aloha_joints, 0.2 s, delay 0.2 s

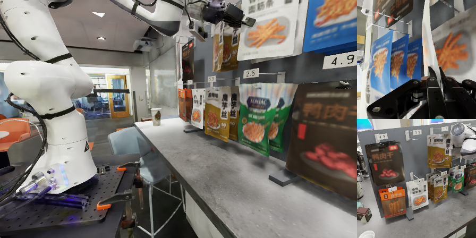R joints -10 -16 12 -123 -62 145 79, 636 -37 508, 72 -51 -47, 58 82 0, 7. Camera 316 -531 291, 13 97 -19, 99 -14 -3
[-0.170, -0.281, 0.218, -2.139, -1.079, 2.527, 1.381, 0.08]

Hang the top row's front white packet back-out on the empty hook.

[-0.156, -0.409, 0.187, -2.253, -1.050, 2.550, 1.346, 0.08]
